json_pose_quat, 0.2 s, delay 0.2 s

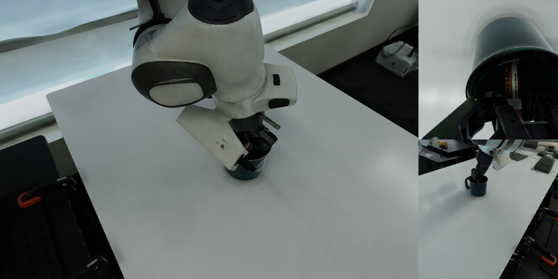R 581 -68 77, 34 4 -94, -10 99 0, 28. Camera 281 -321 516, 39 53 -75, 82 -57 2
{"arm": {"position": [0.581, -0.068, 0.077], "rotation": [0.175, -0.051, 0.983, 0.010], "gripper": 0.028}}

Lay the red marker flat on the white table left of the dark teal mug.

{"arm": {"gripper": 0.000}}
